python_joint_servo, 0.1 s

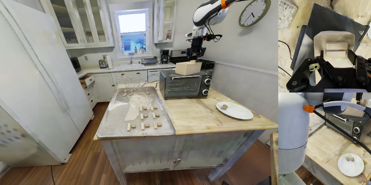R joints -40 25 15 -81 -8 106 -96, 603 -324 298, 0 0 -100, -96 29 0, 65. Camera 298 483 428, 71 -53 -47, -63 -78 -7
arm.servo_j([-0.703, 0.438, 0.267, -1.419, -0.140, 1.850, -1.679])
arm.gripper.move(0.065)

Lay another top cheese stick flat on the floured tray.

arm.servo_j([-0.706, 0.438, 0.271, -1.421, -0.140, 1.850, -1.679])
arm.gripper.move(0.062)
